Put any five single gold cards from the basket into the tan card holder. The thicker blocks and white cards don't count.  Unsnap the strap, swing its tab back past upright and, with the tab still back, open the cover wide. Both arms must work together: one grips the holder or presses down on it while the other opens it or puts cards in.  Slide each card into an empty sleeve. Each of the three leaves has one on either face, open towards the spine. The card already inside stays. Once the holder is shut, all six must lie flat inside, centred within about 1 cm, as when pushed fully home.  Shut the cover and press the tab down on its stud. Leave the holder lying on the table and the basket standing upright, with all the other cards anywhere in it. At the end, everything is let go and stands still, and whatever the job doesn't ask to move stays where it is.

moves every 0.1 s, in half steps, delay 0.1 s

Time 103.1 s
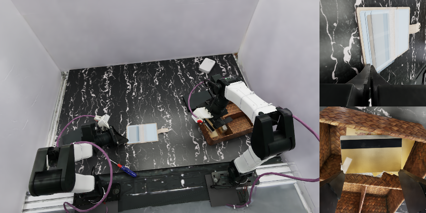C557 R561697362484598490447501585086 L454718346562554556567425498000

R486464500506500505500 L493520491491496505500
R485470506506500505500 L493520491491496505500
R483470512510500505500 L493520491491496505500
R482470514510500505500 L493520491491496505500
R484474516510500505500 L493520491491496505500
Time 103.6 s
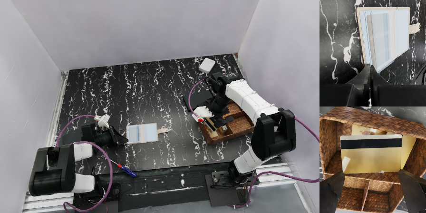C557 R561694361485598488447502585086 L454718346562554556567425498000

R489480511508500505500 L493520491491496505500
R493490505 L493520491491496505500
R496498500 L493520491491496505500
L493520491491496505500
R496502502 L493520491491496505500
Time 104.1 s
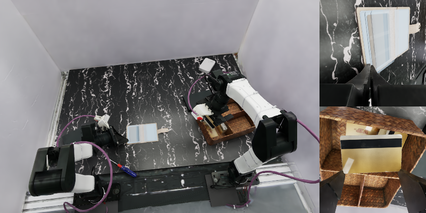C557 R560691362484598492447498585086 L454718346562554556567425498000

R496502502 L493520491491496505500
L493520491491496505500
L493520491491496505500
L493520491491496505500
L493520491491496505500
L493520491491496505500
L493520491491496505500
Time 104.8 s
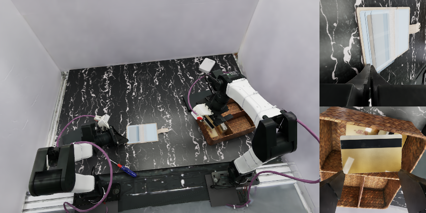C557 R559691362483598492447498585086 L454718346562554556567425498000

R507500507500514500500 L493520491491496505500
R515500512498526498500 L493520491491496505500
R520500516498538498500 L493520491491496505500
R526500519496546496500 L493520491491496505500
R530504519496550496500 L493520491491496505500
R532506520495552493500 L493520491491496505500
